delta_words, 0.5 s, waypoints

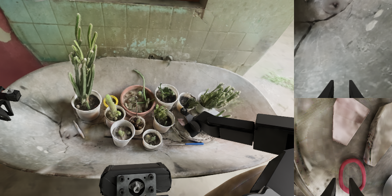R 289 697 385, 4 97 24, 81 -17 56, 15. L -434 469 285, 18 98 2, 11 0 -99, 17. Camera 720, 6 76 65, 100 -8 0

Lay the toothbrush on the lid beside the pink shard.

R left 14 up 73 near 51 ccw 2 tipleft 1 open 1 L right 0 tipaway 0 open 1
